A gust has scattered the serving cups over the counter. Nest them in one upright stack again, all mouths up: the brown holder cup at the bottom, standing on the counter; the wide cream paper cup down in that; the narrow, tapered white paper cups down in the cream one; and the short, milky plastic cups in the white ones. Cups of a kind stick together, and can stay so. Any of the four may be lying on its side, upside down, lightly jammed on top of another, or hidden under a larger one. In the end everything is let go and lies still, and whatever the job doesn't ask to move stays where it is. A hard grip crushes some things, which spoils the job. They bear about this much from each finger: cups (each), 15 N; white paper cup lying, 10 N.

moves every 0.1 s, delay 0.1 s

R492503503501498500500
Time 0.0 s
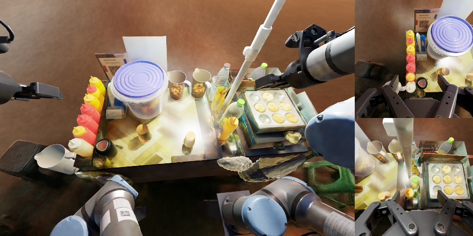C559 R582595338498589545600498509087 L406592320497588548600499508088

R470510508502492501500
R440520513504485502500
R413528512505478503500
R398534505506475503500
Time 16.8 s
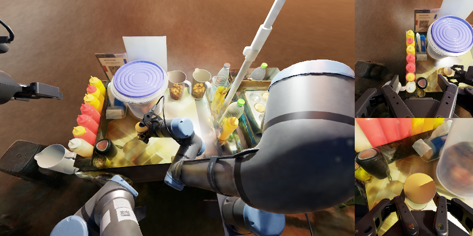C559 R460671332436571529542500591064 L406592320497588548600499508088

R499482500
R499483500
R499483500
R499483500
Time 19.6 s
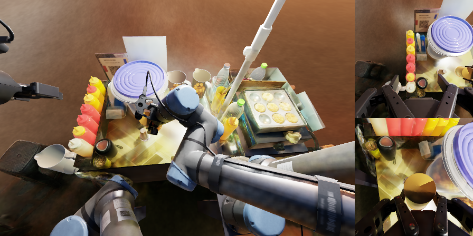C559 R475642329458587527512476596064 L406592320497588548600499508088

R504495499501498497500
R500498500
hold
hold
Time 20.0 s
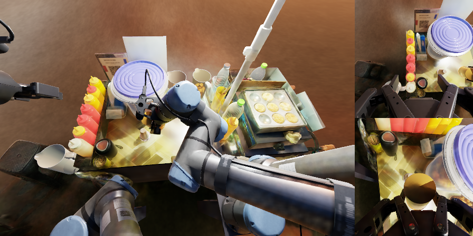C559 R477640328461588527508474596064 L406592320497588548600499508088

hold
R501504501501499498500
R504513505504496494500
R510526511507492487500
R516539516511488480500
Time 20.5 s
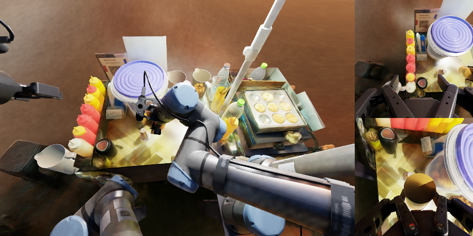C559 R478643329464589528504471596064 L406592320497588548600499508088

R522547519514484474500
R527550521516480469500
R531550523515477464500
R533546523514475461500
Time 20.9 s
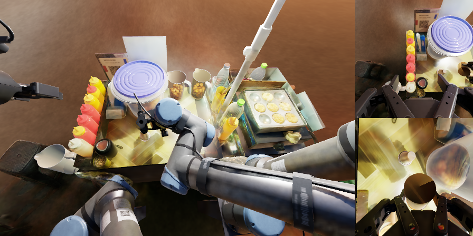C559 R486660336488591540472459587064 L406592320497588548600499508088

R533540522513473460500
R532533520512473461500
R528527519510474462500
R524520516508477465500
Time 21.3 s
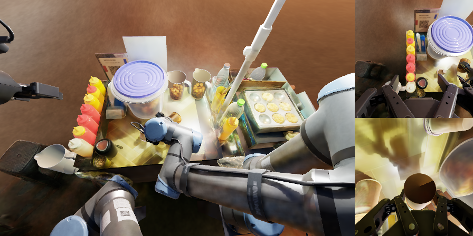C559 R498674345516582556428471563064 L406592320497588548600499508088

R518514513506481469500
R513509509504486476500
R507505506502491485500
R504502502501496494500
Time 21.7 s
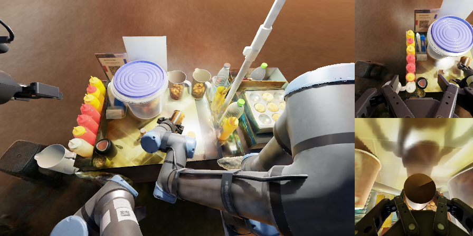C559 R504678349529569567410497543064 L406592320497588548600499508088

hold
hold
hold
hold
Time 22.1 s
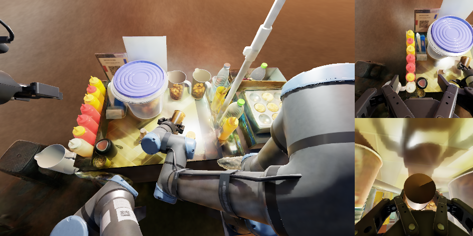C559 R505679350530567568409500541064 L406592320497588548600499508088

R500503500
R500505500
R500507500
R500506500
R500505499
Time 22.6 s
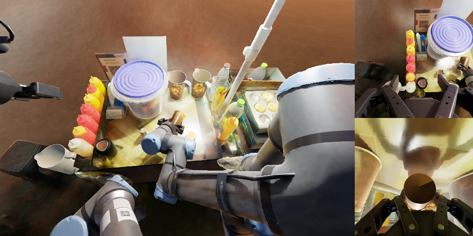C559 R505680350530567568409500541064 L406592320497588548600499508088

R500504499
R500504499
R500504500
R500504500
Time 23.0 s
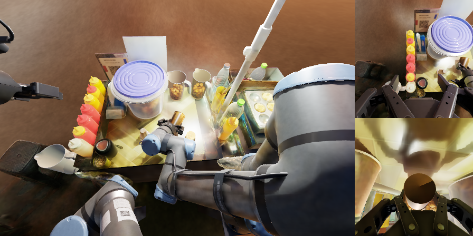C559 R505682350530567568409500541064 L406592320497588548600499508088

R500504500
R501503500
R501503500
R500503500
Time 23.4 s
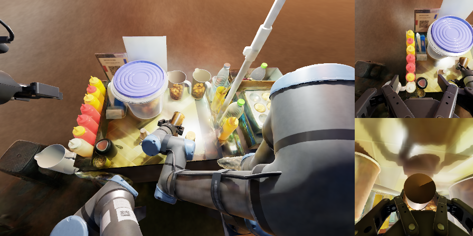C559 R504683350530567568409499541064 L406592320497588548600499508088

R500503500
R500503500499501500500
R500503500
R500503500
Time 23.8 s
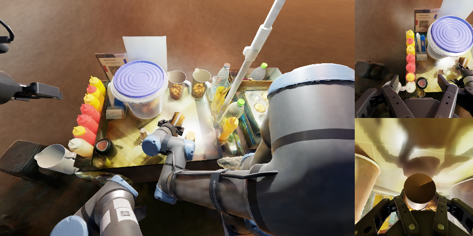C559 R504684349530568567409500541064 L406592320497588548600499508088

R500503500
R500503500
R500502500
hold
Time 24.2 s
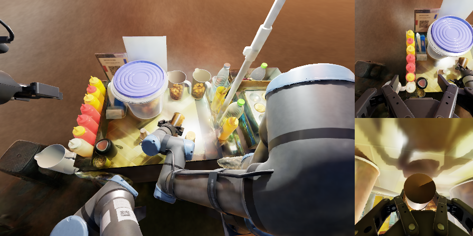C559 R504685349530568567409500541064 L406592320497588548600499508088

hold
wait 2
R503501503493500503524
R504502507486500506524
R505501510481500509523
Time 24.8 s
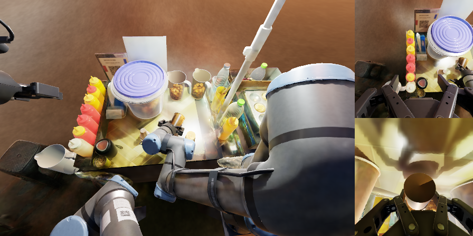C559 R505685350529572564409500541071 L406592320497588548600499508088

R504500510481500509510
R504499510481500509500
R503500510482500509500
R502500507488500506500
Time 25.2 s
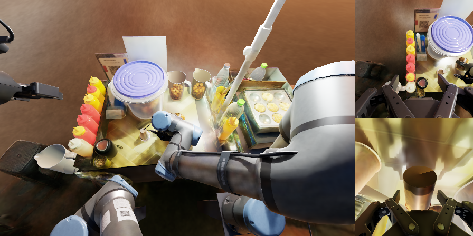C559 R507686353520588544409501541087 L406592320497588548600499508088

R502500506489500506500
R502501506489500506500
R503501507488500506500
R503502506489500505500
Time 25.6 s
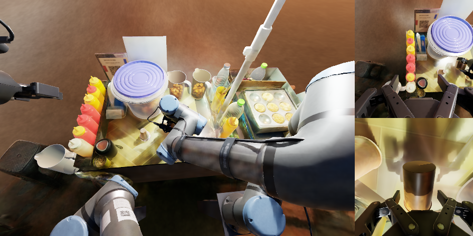C559 R508686356513595529409500541087 L406592320497588548600499508088

R503501506489500504500
R503502506490500505500
R502501505491500504500
R502502504492500504500
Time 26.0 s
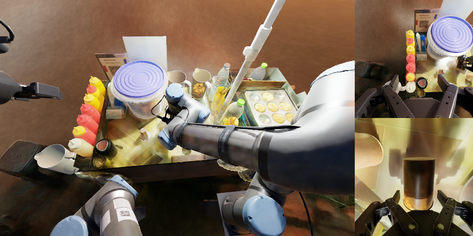C559 R509687357507598516409500542087 L406592320497588548600499508088

R501501504493500503500
R501502504494500503500
R501501504494500503500
R502501503494500503500
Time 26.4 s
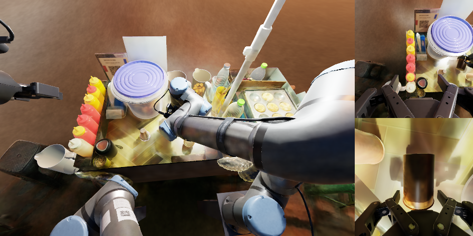C559 R509687359503600507409500542087 L406592320497588548600499508088

R501501503495500502500
R501501502496500502500
R501501502497500502500
R501500502496500502500
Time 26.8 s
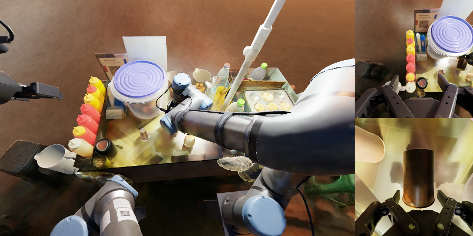C559 R509688359500600501409500542087 L406592320497588548600499508088

R501500503496500502500
R501501503496500502500
R501501503496500502500
R500501503496500501500
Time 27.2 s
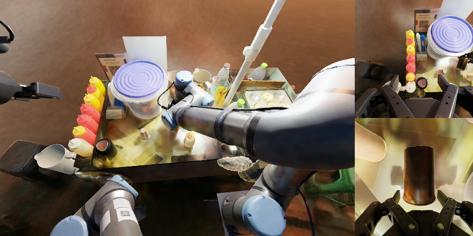C559 R510688360498600496409500542087 L406592320497588548600499508088

R501500503496500502500
R501501502496500502500
R501501502496500502500
R500501502497500501500
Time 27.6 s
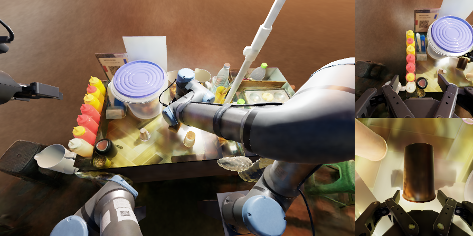C559 R510688361496599491409500542087 L406592320497588548600499508088

hold
hold
hold
hold
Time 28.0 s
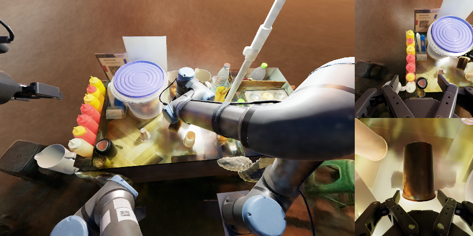C559 R510689361495599489409500542087 L406592320497588548600499508088

R500500501500500500482
R500500501500500500482
R500500500500500500483
hold
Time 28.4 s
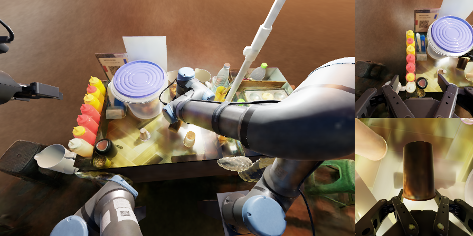C559 R510689361495599489409500542070 L406592320497588548600499508088

hold
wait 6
R500493500
R500488500
R501483500501500499500
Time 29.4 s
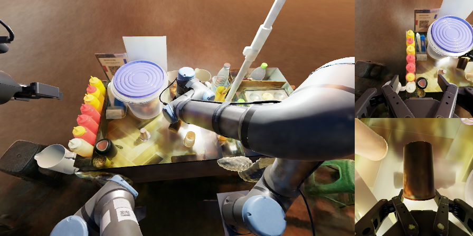C559 R510688361495599489409500542070 L406592320497588548600499508088

R501484501502501498500
R504484501505502495500
R506485501508504493500
R509486500511505490500
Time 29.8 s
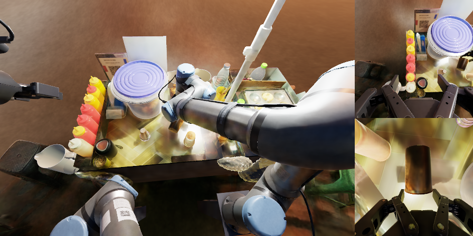C559 R511682361499600493410502544070 L406592320497588548600499508088

R510488499513507488500
R511488499514507486500
R512488499514507486500
R512487499513507486500
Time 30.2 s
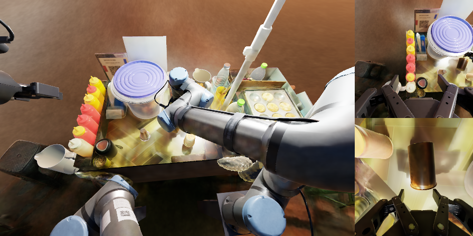C559 R515678361515599508415508552070 L406592320497588548600499508088

R512487499513507487500
R511487499514507487500
R512488499514506487500
R512488499514507486500
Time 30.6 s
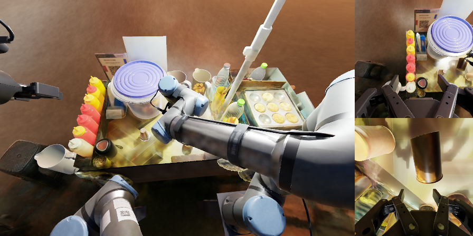C559 R520673361532592523422512561070 L406592320497588548600499508088

R512488499514507486500
R512489499514507486500
R512490499514507486500
R512492498514508485500
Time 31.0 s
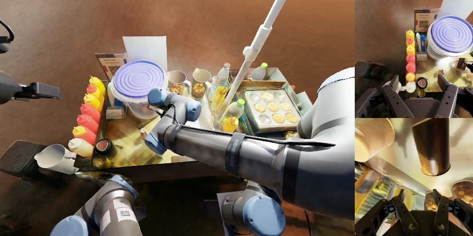C559 R524669361550579535430513570070 L406592320497588548600499508088

R511493498514507486500
R507495499510504491500
R507496500509504491500
R508496499509505490500
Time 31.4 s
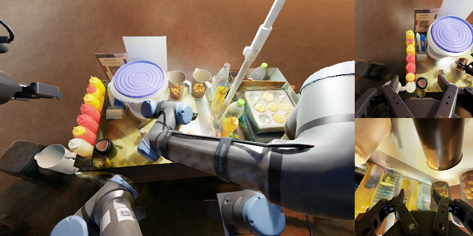C559 R528666360564564542438512577070 L406592320497588548600499508088

R507496499510505490500
R506496499509504492500
R506497500508504492500
R506496500508504492500
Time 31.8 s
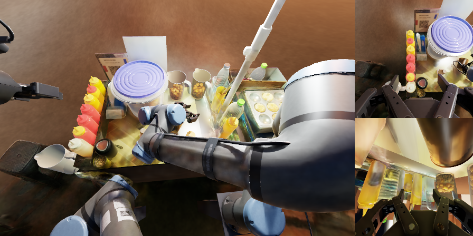C559 R531665359574551545444510582070 L406592320497588548600499508088

R505497500507504493500
R504497499506503494500
R503498500506503494500
R503498500505502494500
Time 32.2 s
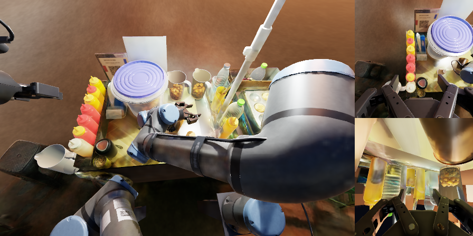C559 R533663359580540545448507585070 L406592320497588548600499508088

R503498500505502495500
R503498499504502496500
R502498500504502496500
R501499500503502497500
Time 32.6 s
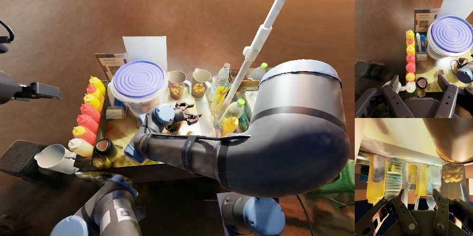C559 R535663359583533545451505587070 L406592320497588548600499508088

R501499500503501497500
R502499500503501497500
R502499500503501497500
R502499500503502497500
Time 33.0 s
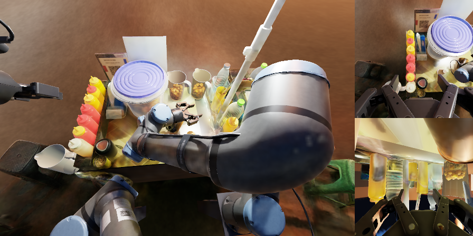C559 R536662359585527545453503588070 L406592320497588548600499508088

R502499500503502497500
R502499500503502497500
R502499500503502497500
R502499500503502497500
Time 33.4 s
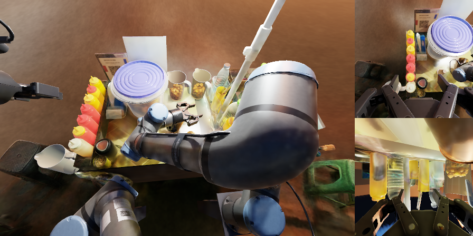C559 R536661359587523544455501589070 L406592320497588548600499508088

R503499500503502496500
R503499500503501497500
hold
hold
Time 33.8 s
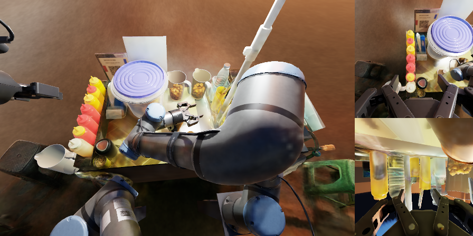C559 R537661359589518543457499590070 L406592320497588548600499508088

hold
hold
R500495500500500499518
R500489500500500500518
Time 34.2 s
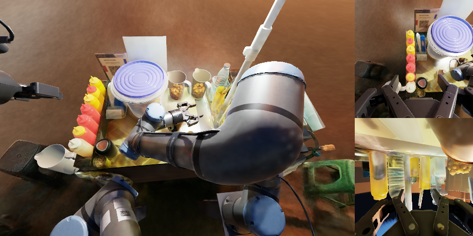C559 R537661359589517543457499590070 L406592320497588548600499508088

R498488501498499502517
R496489501496498505500
R493497501492496508500
R491502501489495511500
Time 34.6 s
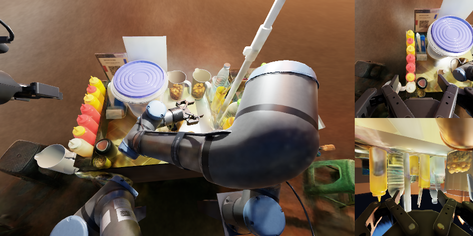C559 R537657359587522543455501589088 L406592320497588548600499508088

R490506501487494513500
R489507502486494514500
R490508502485493515500
R489508502485493515500
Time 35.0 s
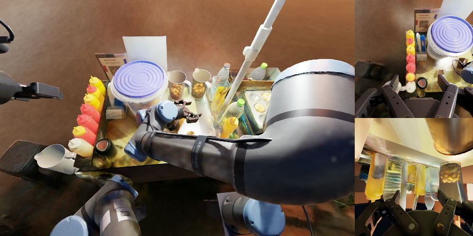C559 R533660359579543544448508585088 L406592320497588548600499508088

R489507501485493515500
R489508501486494515500
R489508501485493515500
R489508501485493515500
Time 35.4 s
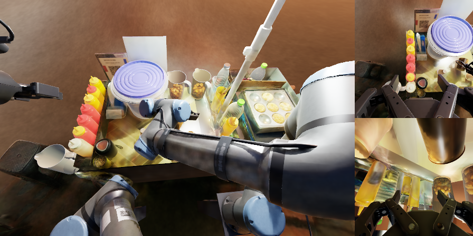C559 R528663360565565540439513578088 L406592320497588548600499508088

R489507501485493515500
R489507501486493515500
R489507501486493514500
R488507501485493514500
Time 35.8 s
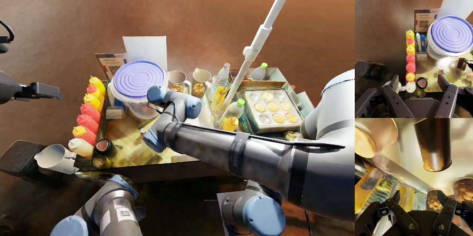C559 R524666360548582531429515569088 L406592320497588548600499508088

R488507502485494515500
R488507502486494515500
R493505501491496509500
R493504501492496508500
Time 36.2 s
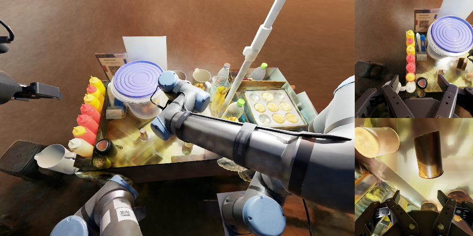C559 R520669360530594518421514560088 L406592320497588548600499508088

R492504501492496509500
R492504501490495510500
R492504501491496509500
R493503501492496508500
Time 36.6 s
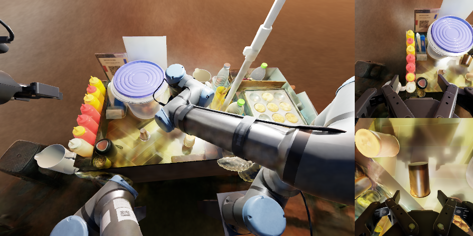C559 R518671360519598509417511554088 L406592320497588548600499508088

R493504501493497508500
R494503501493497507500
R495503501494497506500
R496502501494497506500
